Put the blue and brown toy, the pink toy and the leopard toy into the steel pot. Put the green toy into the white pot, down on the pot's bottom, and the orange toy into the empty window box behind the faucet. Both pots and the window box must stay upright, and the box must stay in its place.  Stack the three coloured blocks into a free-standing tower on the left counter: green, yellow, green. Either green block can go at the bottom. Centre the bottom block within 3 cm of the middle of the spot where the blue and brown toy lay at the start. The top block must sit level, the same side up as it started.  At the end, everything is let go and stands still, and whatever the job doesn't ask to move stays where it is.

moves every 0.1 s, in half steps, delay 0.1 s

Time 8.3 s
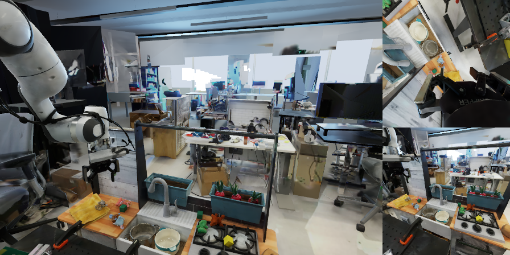C515 R403619430499600497428497430082e399479342

R501660588506470498500
R501660590504482500500
R502636580502490500500
R504612570502494500500
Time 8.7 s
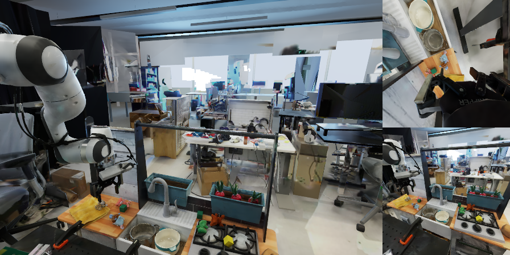C515 R403642440499600498438499421082e401492360

R505578556504496498500
R505552546504496498500
R506526532504496496500
R507508522
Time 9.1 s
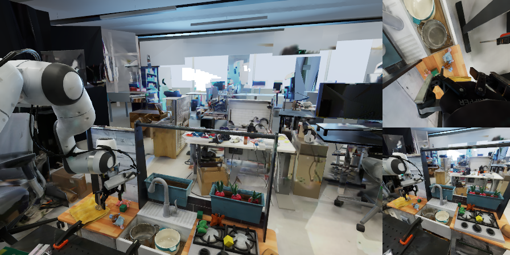C515 R402655446499600499439498421082e402504369

R507500516
R507498512
R508498508
R508498506
